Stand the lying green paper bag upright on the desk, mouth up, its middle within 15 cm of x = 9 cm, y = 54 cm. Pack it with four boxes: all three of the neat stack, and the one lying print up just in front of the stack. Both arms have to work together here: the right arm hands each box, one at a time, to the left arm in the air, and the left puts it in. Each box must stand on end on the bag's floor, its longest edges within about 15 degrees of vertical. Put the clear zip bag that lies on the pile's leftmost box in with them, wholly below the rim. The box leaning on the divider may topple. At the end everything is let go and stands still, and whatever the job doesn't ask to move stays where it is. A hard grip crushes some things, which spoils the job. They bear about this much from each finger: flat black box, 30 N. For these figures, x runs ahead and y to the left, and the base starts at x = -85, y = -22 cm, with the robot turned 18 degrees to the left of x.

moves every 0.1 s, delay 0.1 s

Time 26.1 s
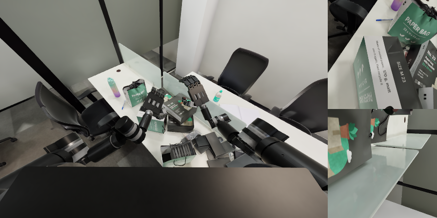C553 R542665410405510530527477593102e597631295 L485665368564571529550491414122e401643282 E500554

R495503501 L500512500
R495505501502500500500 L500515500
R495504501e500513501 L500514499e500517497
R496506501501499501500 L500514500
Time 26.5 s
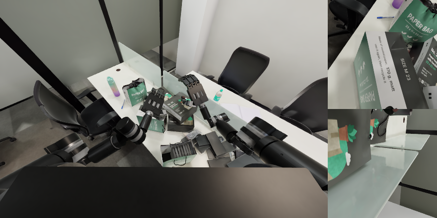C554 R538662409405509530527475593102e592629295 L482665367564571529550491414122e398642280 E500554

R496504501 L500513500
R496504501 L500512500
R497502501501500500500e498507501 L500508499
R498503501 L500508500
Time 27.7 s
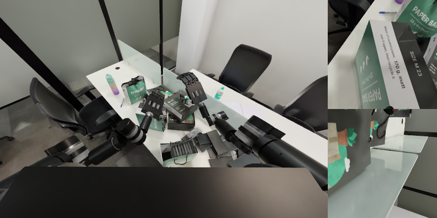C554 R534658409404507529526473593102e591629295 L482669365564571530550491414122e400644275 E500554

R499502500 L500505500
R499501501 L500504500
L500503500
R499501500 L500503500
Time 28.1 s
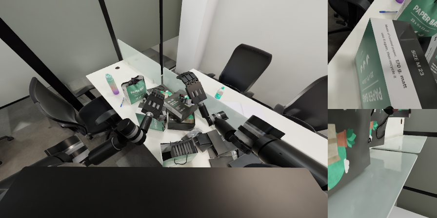C554 R534657409404507529526473593102e591628295 L482669365564571530550491414122e400644275 E500554

R499502500 L500503500e501506496
R499502501 L500503500e501507495
R499502501 L500504499
R498501500 L500503499
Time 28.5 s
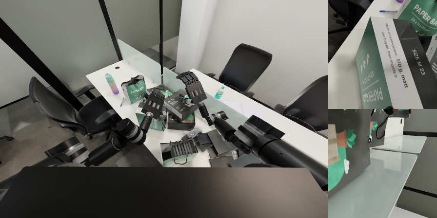C553 R534656414404507527524472593102e593628301 L483668369563571531552491415122e403644276 E500554

L500503500
L500503500
R499502501501499500500 L500503500
R499502501 L500503500
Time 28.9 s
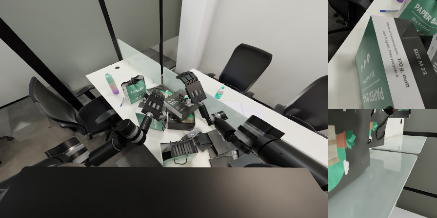C553 R533656414404507526524472593102e592628301 L483669369563571531552491415122e403644276 E500554

R499502500 L500503500
hold
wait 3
L500506501
L499511501
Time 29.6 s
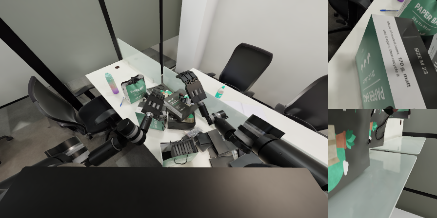C553 R533655414404506526523472593102e593627302 L483669369563571531552491415122e403644276 E500554

L498512501500501500500
L498510501
L498509501
L499509501e503504491
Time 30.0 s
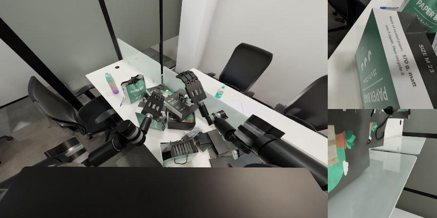C553 R533655414404506526523472593102e593627302 L482673370564571531551491415122e402645275 E500554

L499507501e503504491
L499507500
L499506501
L499506501
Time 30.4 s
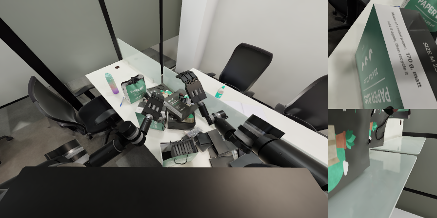C553 R533655414404506526523472593102e593627302 L482676370564571531551491415122e402646273 E500554

L499505500
L499505500
L500505500e502503493
L500504500e503503492
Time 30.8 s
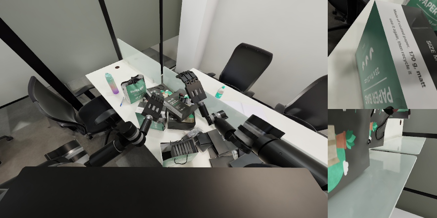C553 R533655414404506526523472593102e593627302 L482678370563571531551491415122e402646272 E500554

L500504500
L499503501
L499503500500501500500
L500503500
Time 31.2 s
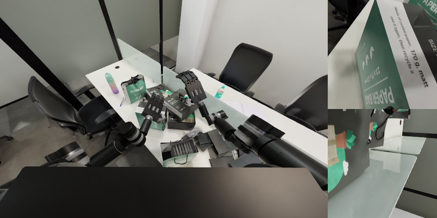C553 R533655414404506526523472593102e593627302 L482679370564571531551491414122e403647270 E500554

L500503500
L500503500
L500503500
L499503501e503502495
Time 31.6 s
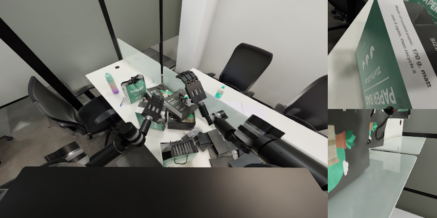C553 R533655414404506526523472593102e593627302 L481680370564571530551491414122e403647270 E500554

L499503501e503502494
L500503500
L500502500
L500503500
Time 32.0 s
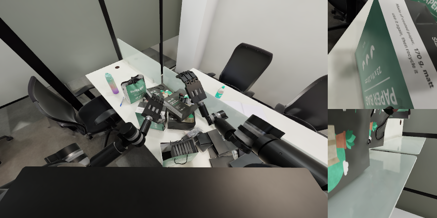C553 R533655414404506526523472593102e593627302 L481681371564571530551491414122e403647269 E500554

L500502500
hold
hold
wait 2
L500501500500500500472
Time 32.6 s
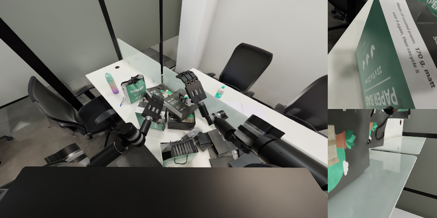C553 R533655414404506526523472593102e593627302 L481682371564571530551491414122e403647269 E500554

L500500500500500500472
hold
L500500500
hold
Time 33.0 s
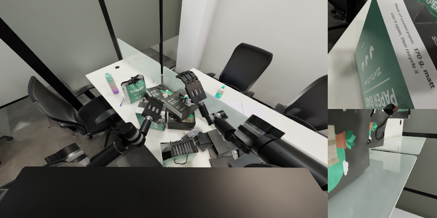C553 R533655414404506526523472593102e593627302 L481681371564571530551491414095e404647269 E500554

hold
hold
hold
L489483494501498496496
L479466487502496491500
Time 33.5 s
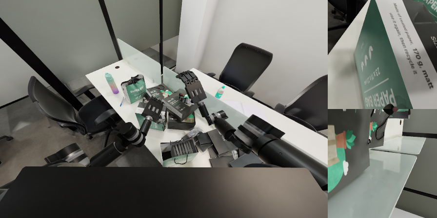C553 R533655414404506526523472593102e593627302 L481679370564570531551491414093e402648268 E500554

L470465481502495486500
L465469478502494484500
L470477482503493484500
L478483486503493484500
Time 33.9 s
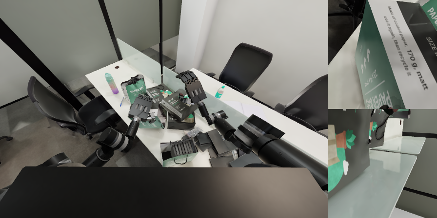C553 R533655414404506526523472593102e593627302 L469664362575554539555483418091e392652258 E500554

L483488489502493484500
L487490491502493484500
L488491492503493484500
L488491492503493484500
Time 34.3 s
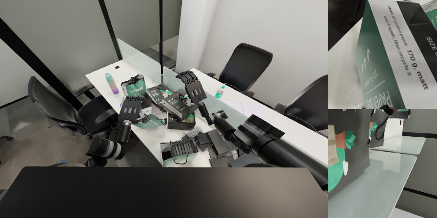C553 R533655414404506526523472593102e593627302 L463658358581531549557472423091e390654245 E500554

L488492492503493484500
L488491492503493484500
L488491492502494485500
L489491492502494484500
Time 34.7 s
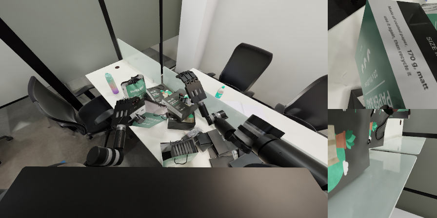C553 R533655414404506526523472593102e593627302 L458654355581508559557461427091e390655236 E500554

L488491492503493484500
L489491492503493484500
L490491492502493484500
L489491492502493484500
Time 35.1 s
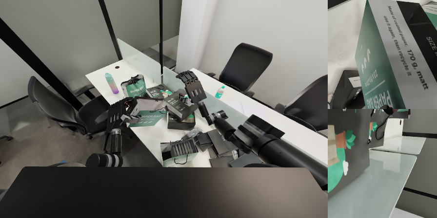C553 R533655414404506526523472593102e593627302 L453649351573485567553451431091e391655229 E500554

L494495495502496491500
hold
hold
hold
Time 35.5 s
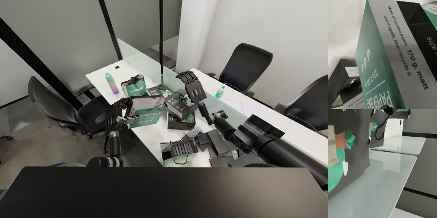C553 R533655414404506526523472593102e593627302 L451647350567475570551447432091e393655226 E500554

hold
L500503501e500500501
L501509503499500498500e501500502
L503516505498499496500e504500503
L504524506498498494500e508500504
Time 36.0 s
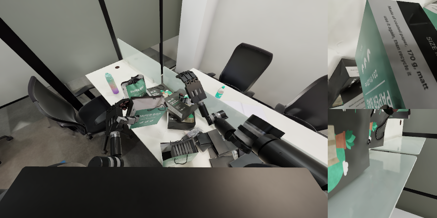C553 R533655414404506526523472593102e593627302 L451650351567475570549445433091e393655227 E500554

L505530507498497493500e510500505
L505534507498496493500e512500506
L505536507499496492500e513500506
L504537506499496491500e514500507
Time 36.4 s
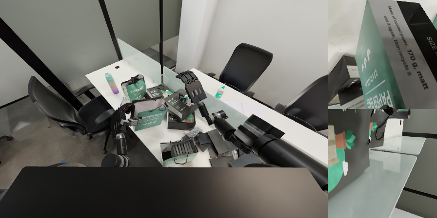C553 R533655414404506526523472593102e593627302 L453663354560468574546438437091e397655229 E500554

L503537504500496492500e514499507
L502535503501496492500e515499507
L501532501502496493500e515499507
L500528499503496493500e515498507
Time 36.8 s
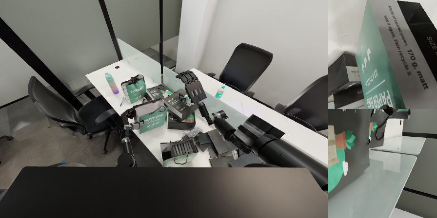C553 R533655414404506526523472593102e593627302 L454678355550460577540432438091e403654232 E500554

L500525498503497494500e514498507
L499521497504498495500e512498506
L499516496504499496500e511498505
L499512496504499497500e510498504
